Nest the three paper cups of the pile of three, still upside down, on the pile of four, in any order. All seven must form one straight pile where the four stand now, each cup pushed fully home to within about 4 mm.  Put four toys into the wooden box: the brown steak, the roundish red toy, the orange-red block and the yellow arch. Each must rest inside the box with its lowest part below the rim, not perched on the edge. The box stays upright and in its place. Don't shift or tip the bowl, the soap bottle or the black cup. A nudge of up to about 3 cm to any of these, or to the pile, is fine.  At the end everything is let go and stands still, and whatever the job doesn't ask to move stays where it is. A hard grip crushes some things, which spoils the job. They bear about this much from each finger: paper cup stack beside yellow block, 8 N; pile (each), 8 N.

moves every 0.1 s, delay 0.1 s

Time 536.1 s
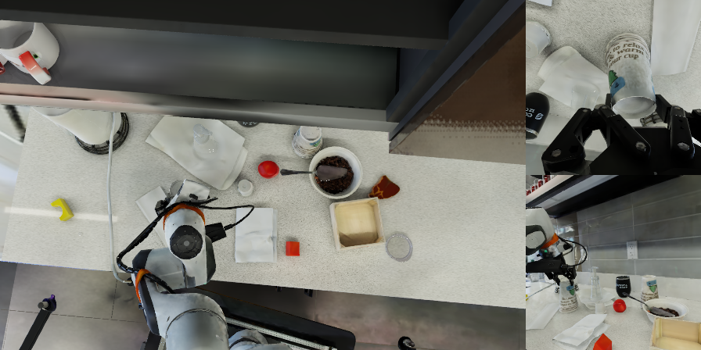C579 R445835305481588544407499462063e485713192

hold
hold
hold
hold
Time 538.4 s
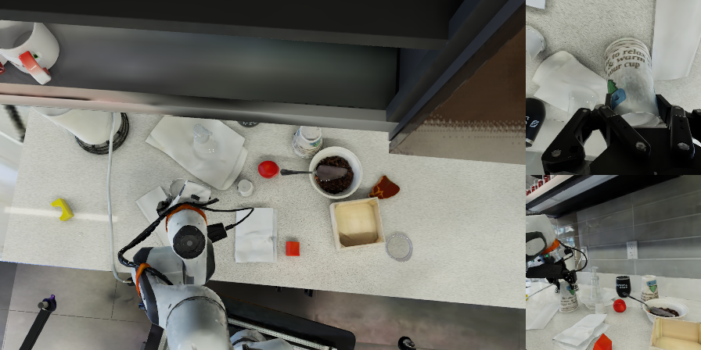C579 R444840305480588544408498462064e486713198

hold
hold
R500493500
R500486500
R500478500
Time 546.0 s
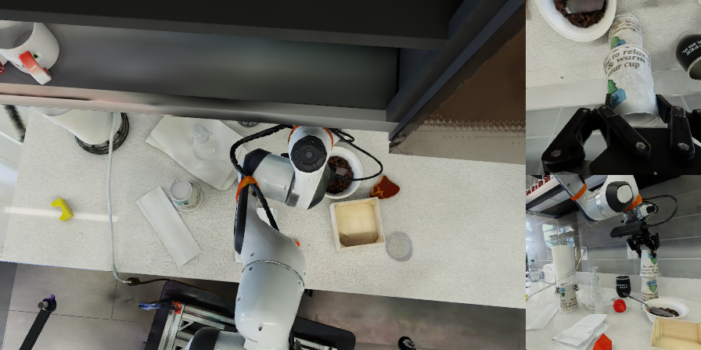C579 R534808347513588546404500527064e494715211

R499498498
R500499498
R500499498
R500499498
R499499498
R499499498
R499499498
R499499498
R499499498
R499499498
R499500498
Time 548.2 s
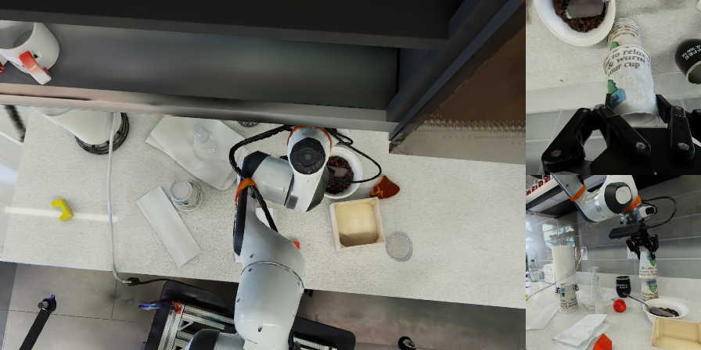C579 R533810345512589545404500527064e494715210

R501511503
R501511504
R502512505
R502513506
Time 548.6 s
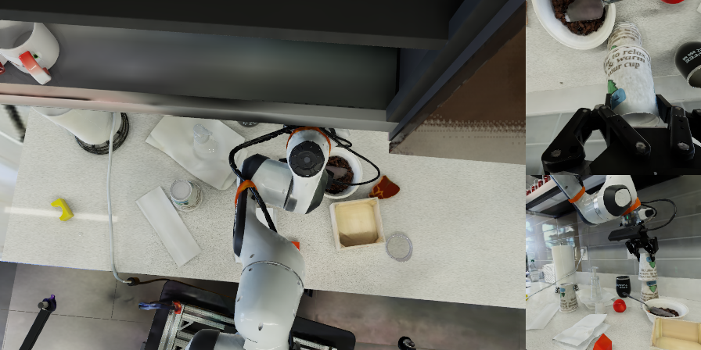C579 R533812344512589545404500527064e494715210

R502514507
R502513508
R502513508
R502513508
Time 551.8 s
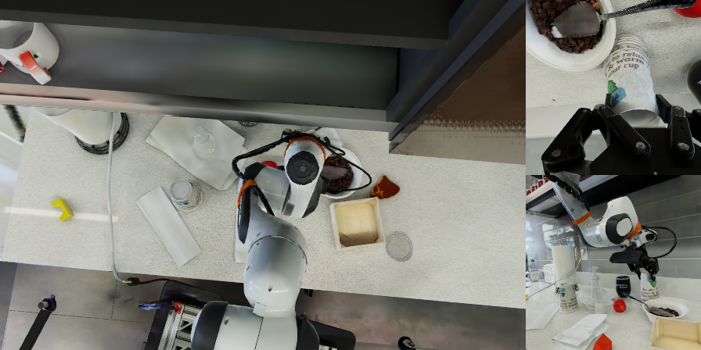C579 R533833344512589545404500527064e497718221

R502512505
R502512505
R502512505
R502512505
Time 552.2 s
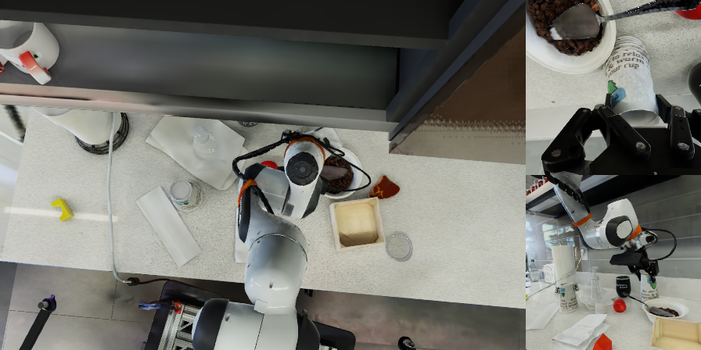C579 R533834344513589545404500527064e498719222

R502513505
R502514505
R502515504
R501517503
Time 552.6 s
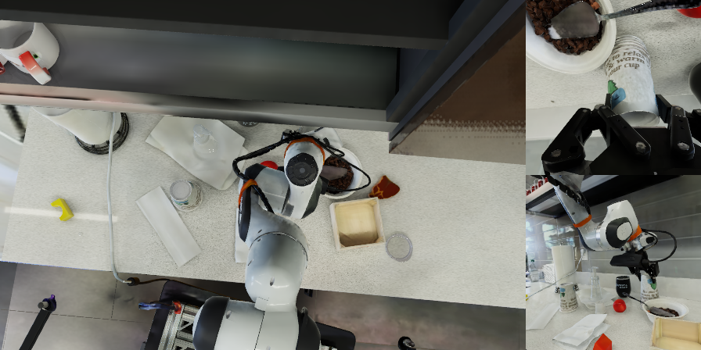C579 R533835345513588546404500527064e498719223

R501518503
R501520502
R500500500
hold
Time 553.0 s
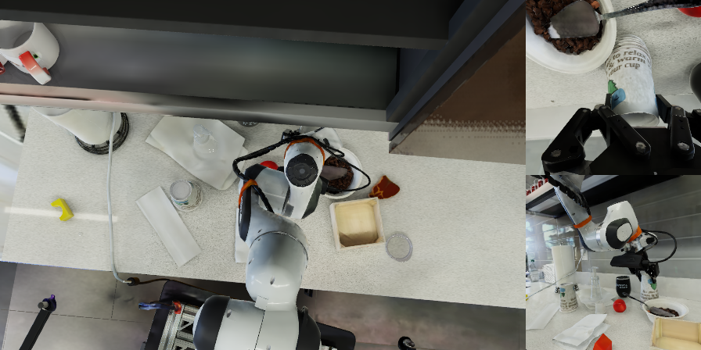C579 R533835345513588546404500527064e498719224

hold
hold
R500500500500500500524
R500500500500500500524
R500500500500500500521
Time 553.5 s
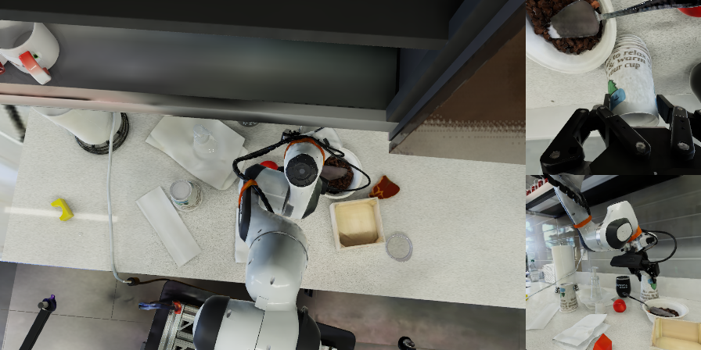C579 R533835345513588546404500527072e498719224

R500500500500500500511
hold
hold
hold
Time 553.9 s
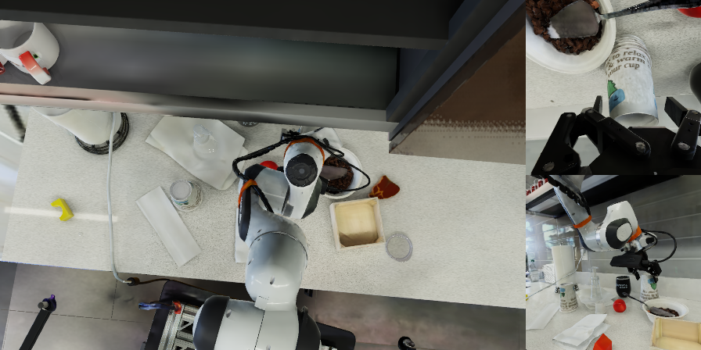C579 R533835345513588546404500527088e498719223

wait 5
R501482500
R501463500
R492454497500498500500
R484452493500496500500
R471468486500494500500
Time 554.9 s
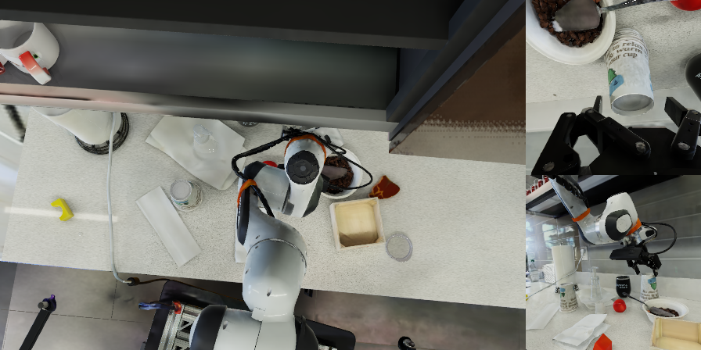C579 R532825345512588547403500526088e496717218

R461485481500492500500
R455499477499490500500
R454506474499490500500
R455507474500490499500
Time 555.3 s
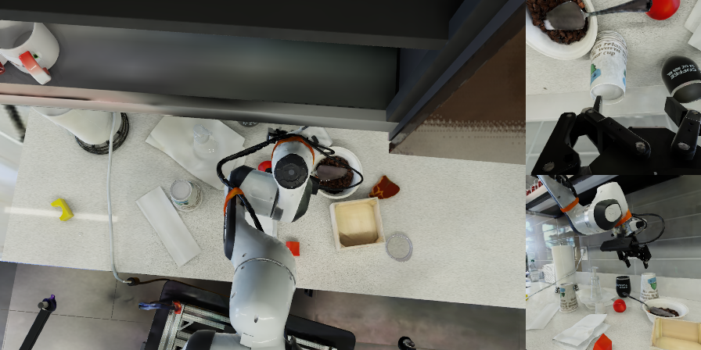C579 R521820341508588547402499519088e493715210

R456505475500490499500
R457504476501489499500
R457503477502489499500
R458503477503490499500
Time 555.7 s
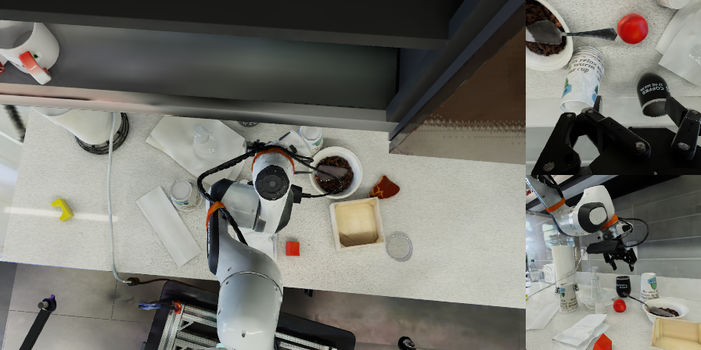C579 R505823334502589546400498508088e490713203

R458504478503490499500
R458504478503490498500
R458504478503490498500
R459504479503490498500
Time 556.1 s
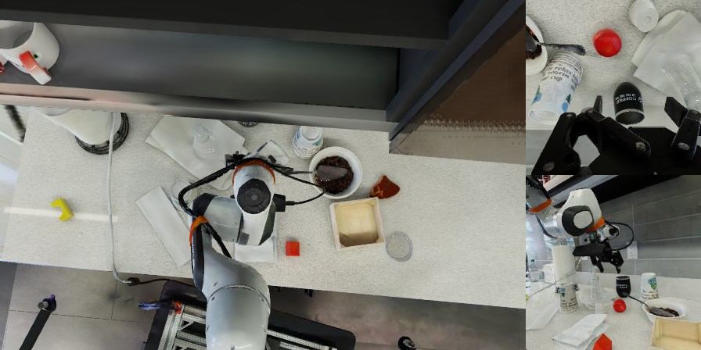C579 R493824328498589546400498499088e488713198

R459503479502490499500
R459503480502490499500
R459503480503490499500
R459503481503490499500
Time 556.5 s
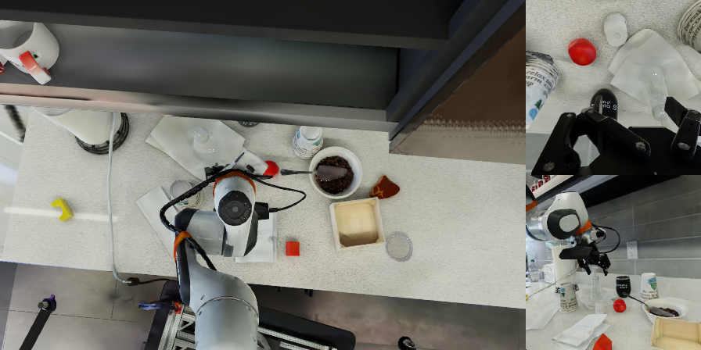C579 R478826321492589545401498488088e487713193

R459504481503490499500
R459503481503490499500
R459503481503490499500
R459503482503491499500
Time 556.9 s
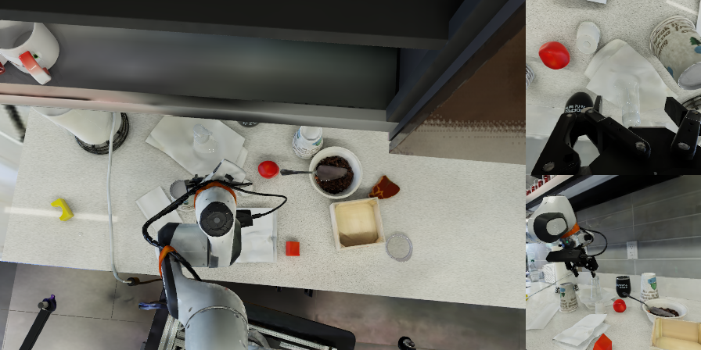C579 R466828315488589544402498479088e487713190

R462503483503491499500
R467502486503492499500
R473502489503494499500
R479501492503495499500
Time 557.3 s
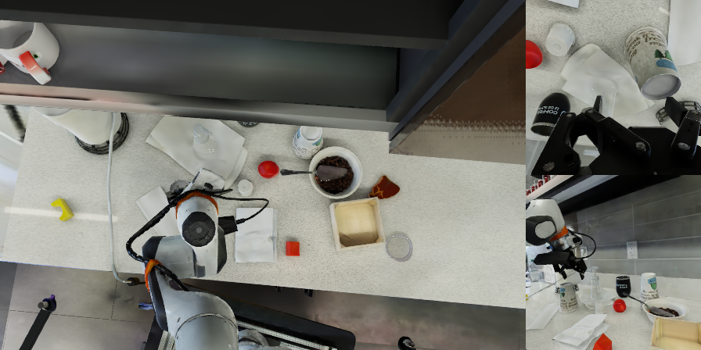C579 R453830310484589543405498470088e487713189

R483500494503496500500
R486500496503497500500
R490499498503498500500
R492499499503498500500
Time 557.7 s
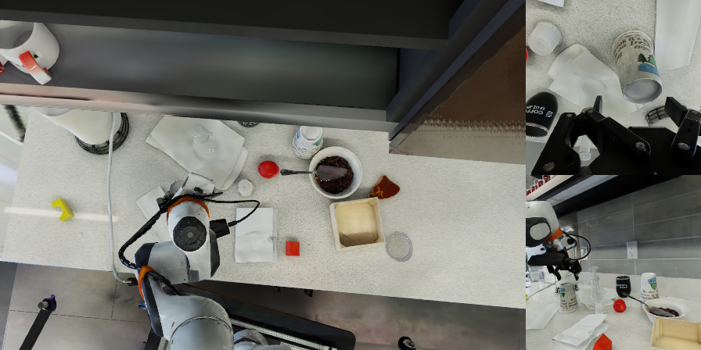C579 R448830307483589542406498465088e487713188

R493499499503499500500
R492499499503498500500
R491499499503498499500
R491499499503498499500
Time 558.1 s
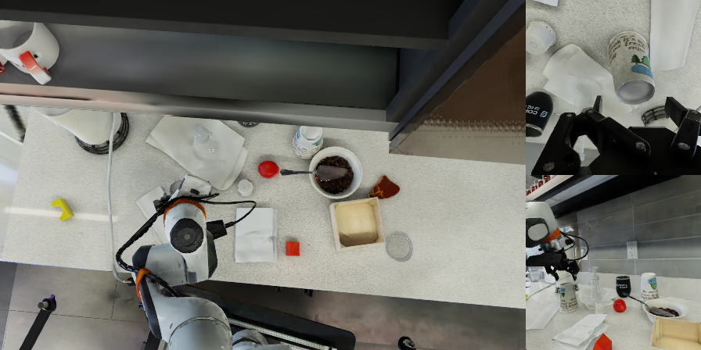C579 R445831306482589541407498464088e487713188

R494499500503499500500
R497499501503500500500
R499499502503500500500
R500498503503500500500
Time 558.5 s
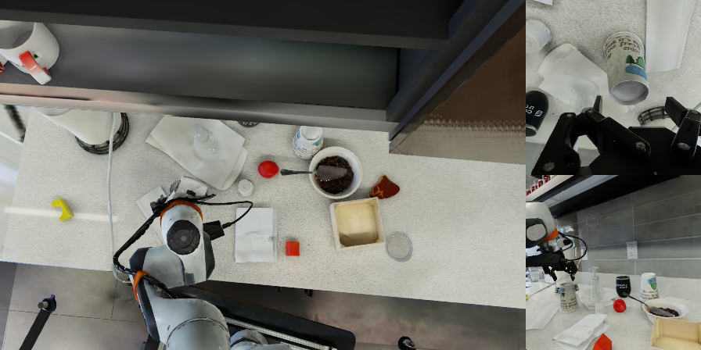C579 R444831305481589541407498462088e487713188

R500498503503500500500
R500498503503500500500
R500499502
hold
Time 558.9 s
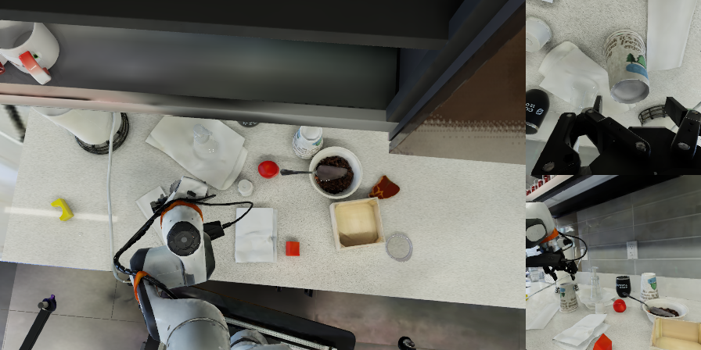C579 R444830305481588543407498462088e487713188

hold
hold
hold
hold
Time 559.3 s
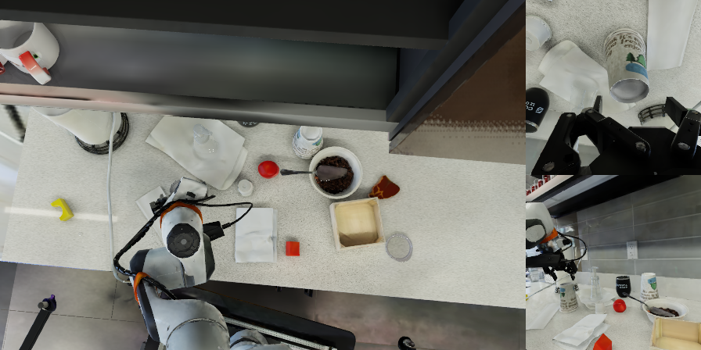C579 R444830305481588544407499462088e486713188

hold
R501503501
R501506501
R501507501
R501510502
R501512503
R500512503
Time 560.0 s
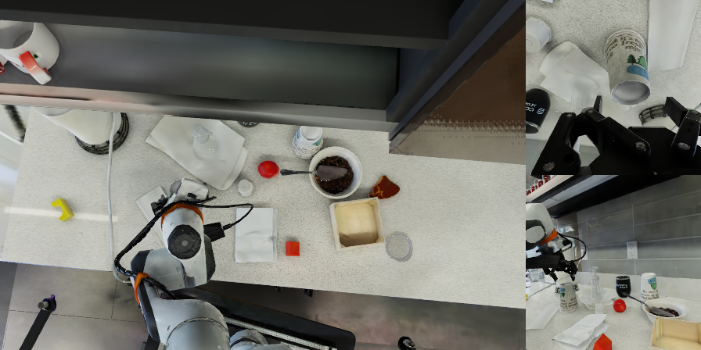C579 R444831305481588544407499463088e486713189

R499513503
R498513503
R498512503
R498512503
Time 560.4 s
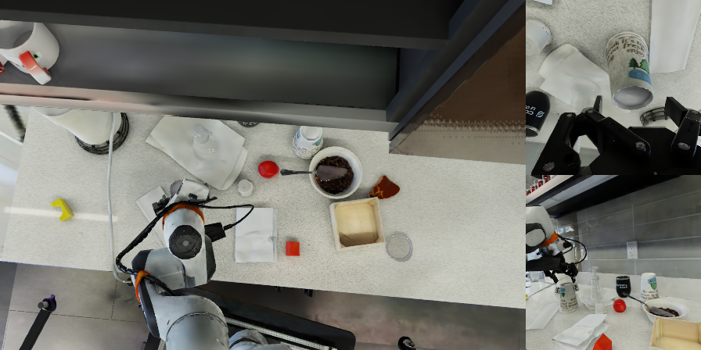C579 R444834305482588544407499463088e486713191

R499513503
R499512502
R499510502
R499507502
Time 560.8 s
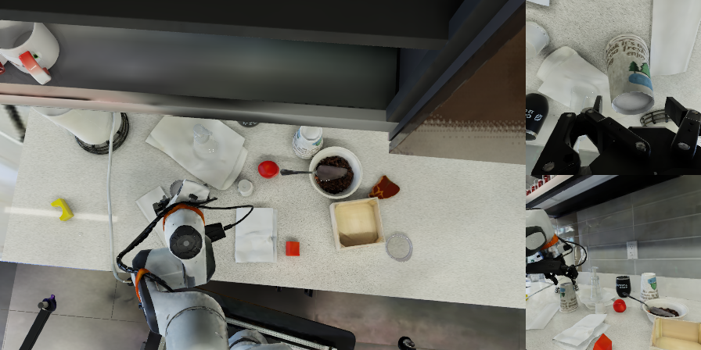C579 R444836305481588544407499463088e485713193

R499505503500500500476
R499504503500500500476
R499504502500500500479
R499504502499500500490
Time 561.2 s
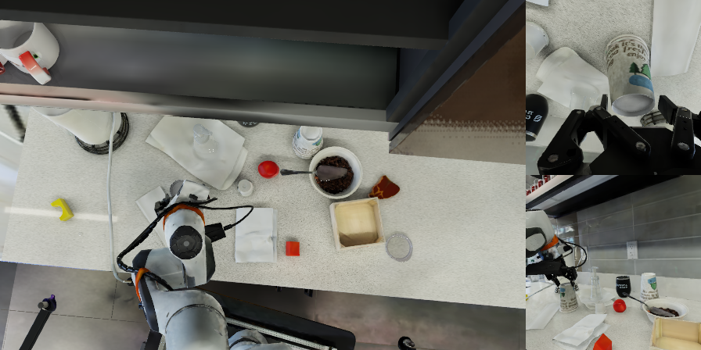C579 R444837306482588545407499463069e485713194

R499502502
R499501502
R499499503
R499498503
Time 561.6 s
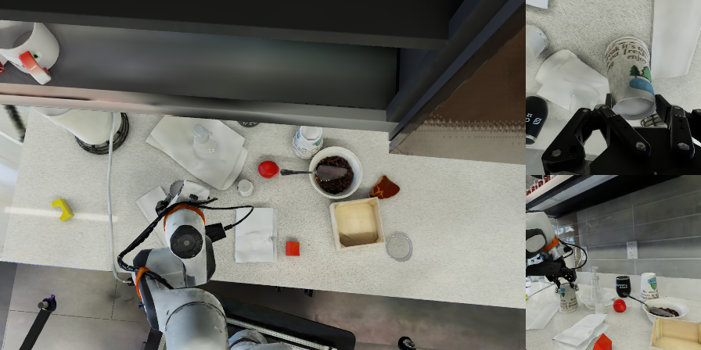C579 R444838305482588544407499463063e485713195

R499498502
hold
hold
R500503499
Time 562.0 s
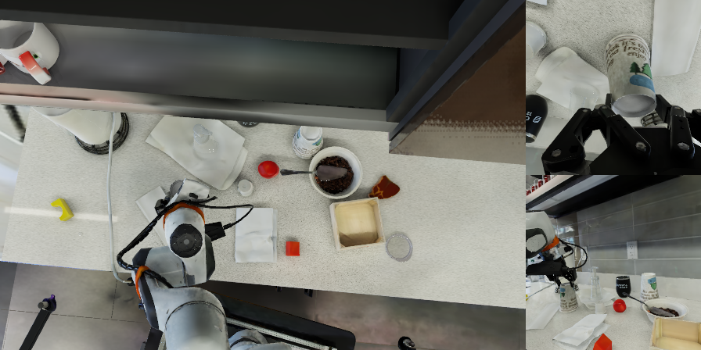C579 R444837306481588544407499463063e485713196

R500506499
R500508499
R500508500
R500507501
R500506501
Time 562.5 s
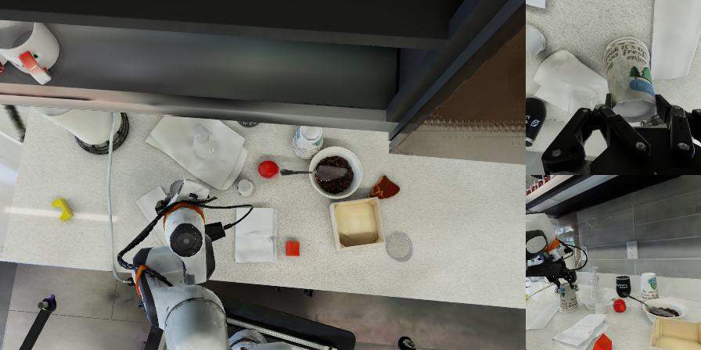C579 R444839306482588543407499463063e485713197

R500506501
R500506501
R500506501
R500506501
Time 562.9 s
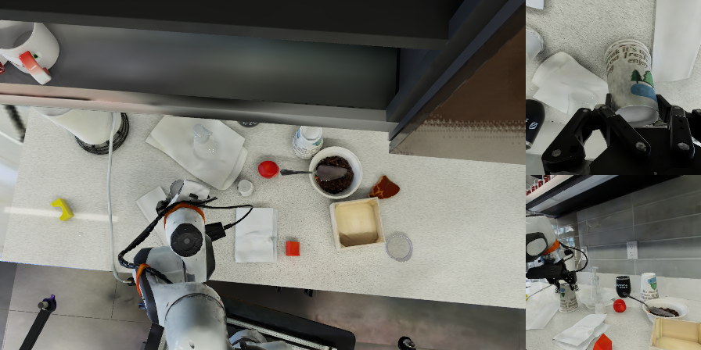C579 R444841306482588543407499462063e484713200

R501507500
R501508500
R501510499
R500500500
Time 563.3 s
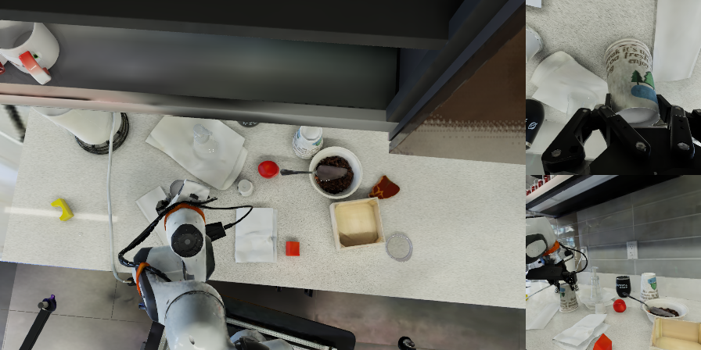C579 R444842306481588544407499462064e484713201

hold
hold
hold
hold
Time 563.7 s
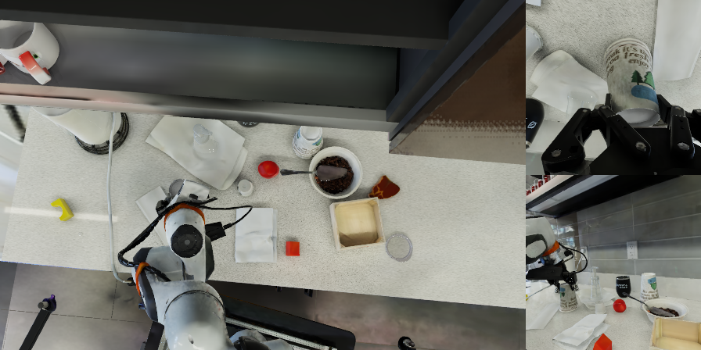C579 R444842306481588544407499462064e484713201

hold
hold
hold
hold
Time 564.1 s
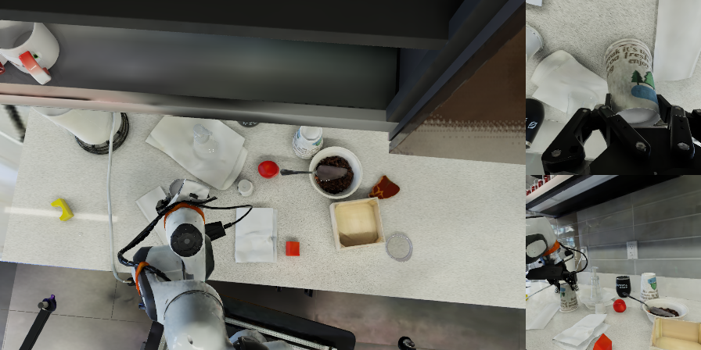C579 R444842307482588544407499462064e484713201

hold
hold
R500493499
R500486499
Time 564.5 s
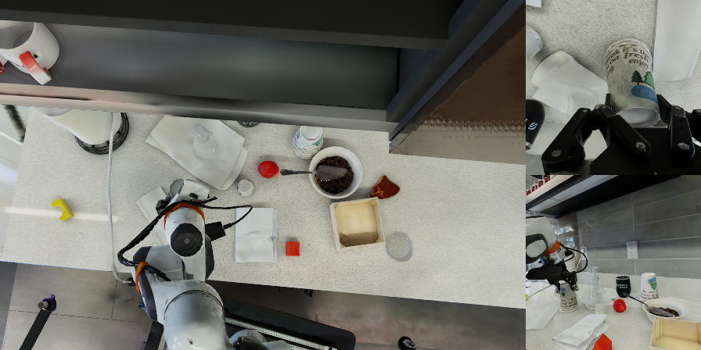C579 R444842307482588544407499463064e484713201

R500478499
R500471500
R501460499
R501451498
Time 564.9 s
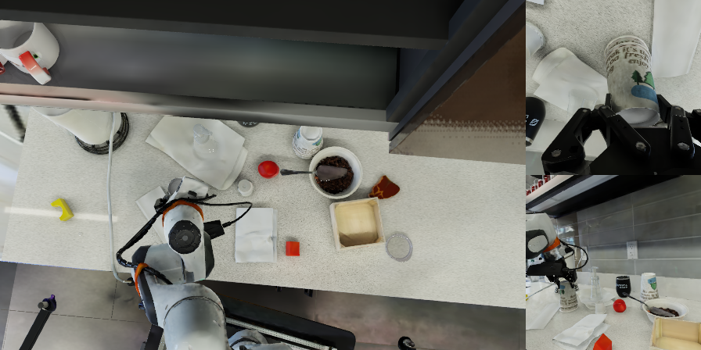C579 R443837307482589543407499463064e485713195

R502444498
R502440497
R502440496
R501442496
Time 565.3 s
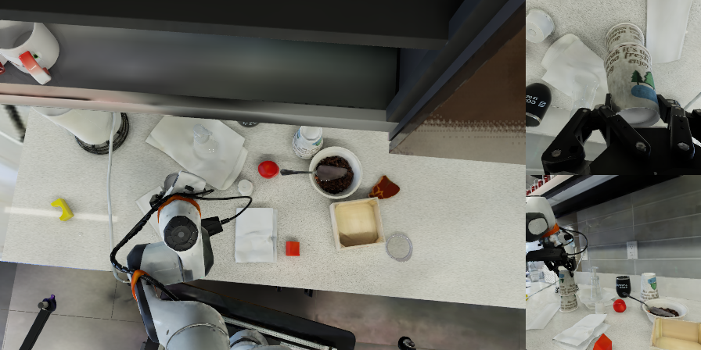C579 R443823307481589542407498463064e487713184

R501457496
R501472497
R500487498
R500495499
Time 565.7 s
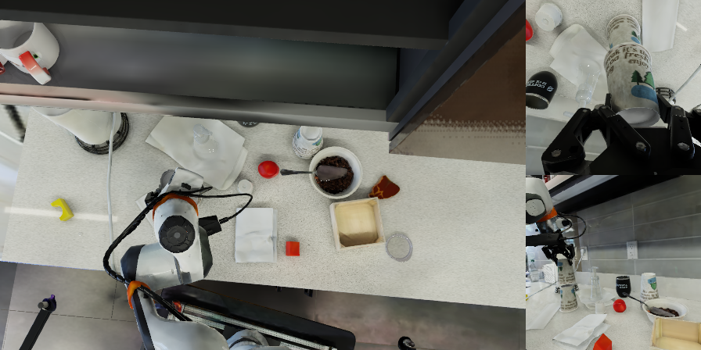C579 R444811307481588543407499463064e488715174

R499498499
R499498500
R499497500
R499497500
R499497500
R499498500
R500498500
hold
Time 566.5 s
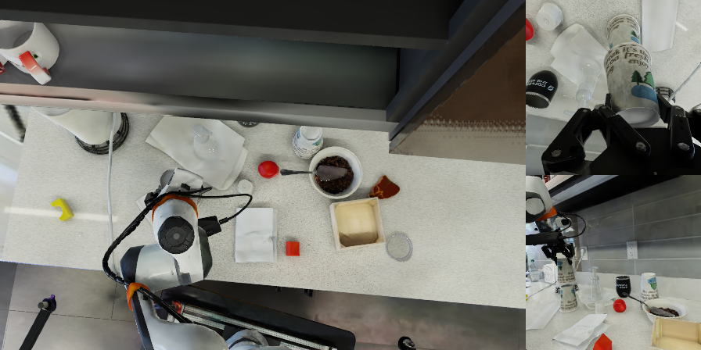C579 R444810306482588544407499463064e488715173

hold
hold
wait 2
R513499506501502500500
R526497512501505500500
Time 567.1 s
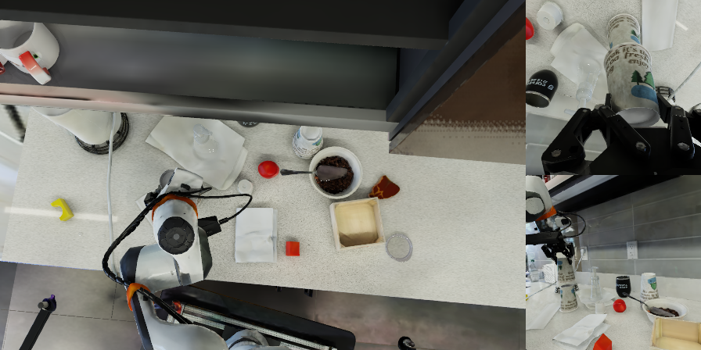C579 R444810307482588544407499463064e488715173

R539496517501507500500
R545495520500509500500
R545494522500509500500
R544494522500508500500
